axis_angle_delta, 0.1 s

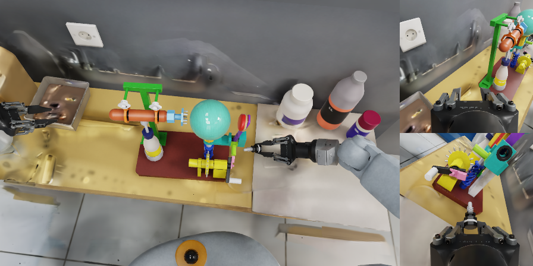R 461 -289 50, 45 74 -49, 82 -12 56, 26. L 602 295 255, 28 -77 -57, -94 -34 0, 40. Camera 84 -4 991, 45 -10 -89, -23 -97 0

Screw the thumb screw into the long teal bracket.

right position: -0.2 0.6 1.6; rotation: -0.07 -0.91 -0.40 8.7; gripper: 0.0
left position: 0.0 0.0 0.0; rotation: 0.24 -0.91 0.34 0.1; gripper: 4.0
